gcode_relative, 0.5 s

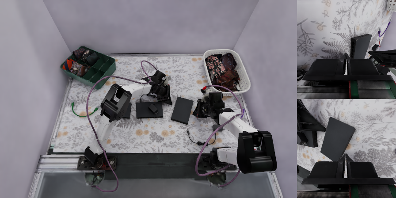R 269 -226 42, 57 35 -75, 13 -93 -33, 0. L 356 -97 14, 8 -66 -75, -25 -74 62, 0. Camera -188 19 950, 52 2 -85, 0 -100 -2

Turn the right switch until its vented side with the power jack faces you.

T1 G91 G1 X-0.4 Y-0.2 Z-2.2 A0.0 B-0.1 C0.0 S0.0
T2 G91 G1 X0.0 Y0.9 Z0.0
